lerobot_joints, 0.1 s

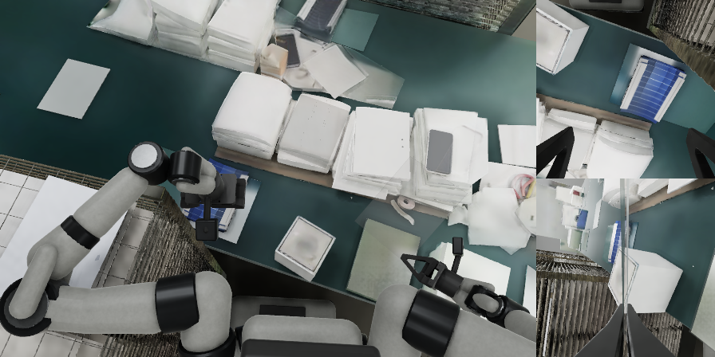R joints -39 112 -87 -116 103 7 -58, 231 -285 229, 55 76 -34, 7 -45 -89, 2. L joints -33 92 -8 -141 10 -51 -91, 304 184 389, 1 -4 -100, -3 100 -4, 89. Camera 25 52 1212, 38 2 -92, 5 -100 0
{"right_j1.pos": -39.3, "right_j2.pos": 111.5, "right_j3.pos": -87.0, "right_j4.pos": -116.3, "right_j5.pos": 103.1, "right_j6.pos": 6.8, "right_j7.pos": -57.8, "right_grip.pos": 2, "left_j1.pos": -32.5, "left_j2.pos": 91.6, "left_j3.pos": -7.7, "left_j4.pos": -140.7, "left_j5.pos": 10.1, "left_j6.pos": -51.0, "left_j7.pos": -91.1, "left_grip.pos": 99}

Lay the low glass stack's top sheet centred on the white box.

{"right_j1.pos": -34.7, "right_j2.pos": 101.8, "right_j3.pos": -81.1, "right_j4.pos": -114.3, "right_j5.pos": 96.6, "right_j6.pos": 15.6, "right_j7.pos": -60.3, "right_grip.pos": 0, "left_j1.pos": -32.5, "left_j2.pos": 91.6, "left_j3.pos": -7.7, "left_j4.pos": -140.7, "left_j5.pos": 10.1, "left_j6.pos": -51.0, "left_j7.pos": -91.1, "left_grip.pos": 99}
